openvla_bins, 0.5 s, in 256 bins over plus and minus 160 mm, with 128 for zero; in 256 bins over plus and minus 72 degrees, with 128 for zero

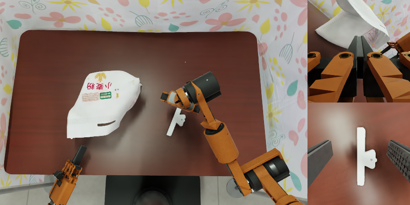R 96 5 986, 7 5 100, 93 36 -9, 72. L -255 169 956, 43 -90 12, 60 19 -78, 0. Camera 1048, 0 -24 -97

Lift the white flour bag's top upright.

130 129 141 128 128 127 188 133 116 130 128 128 128 0
